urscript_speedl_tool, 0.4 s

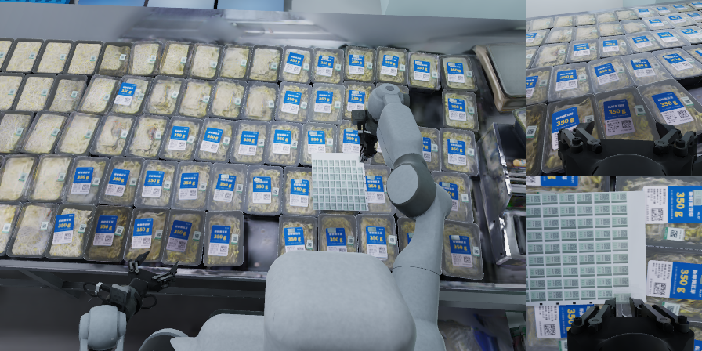R 332 1226 718, -1 100 0, 4 0 100, 22. L -283 1160 354, 25 58 77, 95 2 -32, 89. Camera 1319, 0 88 47, 100 0 0

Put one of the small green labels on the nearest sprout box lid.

speedl(in_tool([0.005, -0.007, 0.001, 0.00, 0.00, 0.00]), a=5) # right
rq_move(209) # right
speedl(in_tool([0.002, 0.002, 0.002, -0.02, -0.01, 0.04]), a=5) # left
rq_move(115) # left
